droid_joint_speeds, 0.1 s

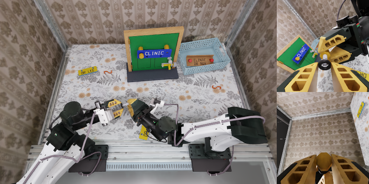R joints 85 81 35 56 39 91, 143 77 286, 70 70 12, 0 17 -98, 24. L joints -36 17 32 -23 29 37, 125 119 293, 43 -90 -13, -80 -30 -53, 23. Camera -181 22 950, 49 3 -87, 0 -100 -3

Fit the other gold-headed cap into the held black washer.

[0.00, 0.00, 0.00, 0.00, 0.00, 0.00, 1.00, -0.30, 0.10, -0.05, 0.20, -0.31, -0.07, 1.00]
